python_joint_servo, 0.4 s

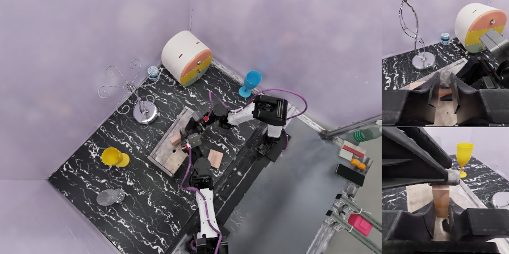R joints 26 109 44 74 -45 6, 359 5 165, 32 94 9, 95 -32 0, 21. L joints -48 87 46 42 -21 1, 357 4 239, 89 -45 1, -45 -89 0, 22. Camera 207 161 1056, 16 -23 -96, -79 -62 1
right.servo_j([0.449, 1.906, 0.764, 1.289, -0.790, 0.110])
right.gripper.move(0.021)
left.servo_j([-0.830, 1.522, 0.805, 0.735, -0.365, 0.011])
left.gripper.move(0.022)

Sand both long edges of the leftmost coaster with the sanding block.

right.gripper.move(0.000)
left.servo_j([-0.811, 1.520, 0.792, 0.678, -0.385, 0.010])
left.gripper.move(0.000)
